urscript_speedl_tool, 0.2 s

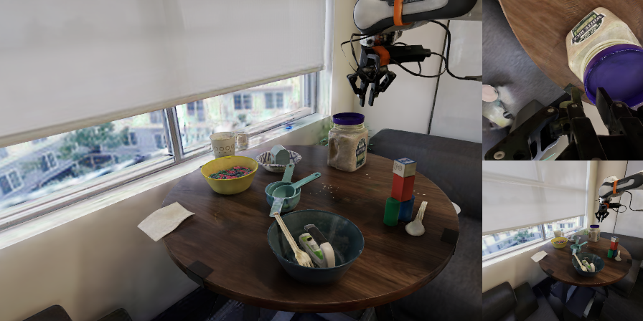R 364 211 884, 0 98 22, -100 0 2, 22. Camera 423, -3 39 92, 100 9 0

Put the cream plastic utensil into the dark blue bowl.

speedl(in_tool([0.131, -0.045, 0.032, -0.06, 0.19, 0.31]), a=5)
rq_move(163)
